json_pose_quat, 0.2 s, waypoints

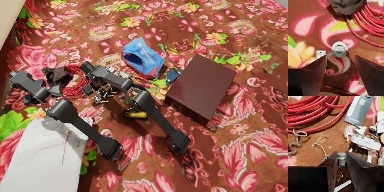R 405 267 41, 37 28 -89, 60 -80 0, 13. L 307 521 73, 14 3 -99, 26 -97 1, 48. Camera -145 14 844, 49 -2 -87, -8 -100 -2
{"right": {"position": [0.405, 0.267, 0.041], "rotation": [0.075, -0.920, -0.310, -0.226], "gripper": 0.013}, "left": {"position": [0.307, 0.521, 0.073], "rotation": [0.007, -0.989, -0.132, -0.071], "gripper": 0.048}}

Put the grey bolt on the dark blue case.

{"right": {"position": [0.418, 0.168, 0.088], "rotation": [0.077, -0.919, -0.311, -0.228], "gripper": 0.006}, "left": {"position": [0.308, 0.519, 0.072], "rotation": [0.009, -0.989, -0.130, -0.068]}}
